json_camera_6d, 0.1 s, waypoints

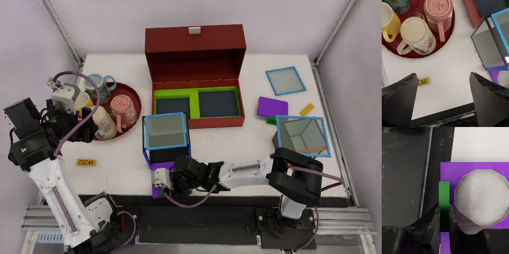R -77 233 945, -75 39 53, -12 -87 47, 12. L -317 -11 785, 23 -41 88, 96 23 -15, 70. Camera 981, -1 -49 -87
{"right": {"position": [-0.077, 0.233, 0.945], "rotation": [-0.648, -0.290, -0.705, -0.119, -0.875, 0.470], "gripper": 0.012}, "left": {"position": [-0.317, -0.011, 0.785], "rotation": [0.141, -0.885, -0.443, 0.963, 0.227, -0.146], "gripper": 0.070}}

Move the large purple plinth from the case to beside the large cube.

{"right": {"position": [-0.078, 0.231, 0.948], "rotation": [-0.651, -0.294, -0.699, -0.105, -0.878, 0.467], "gripper": 0.000}, "left": {"position": [-0.316, -0.012, 0.784], "rotation": [0.144, -0.885, -0.443, 0.962, 0.229, -0.146], "gripper": 0.070}}
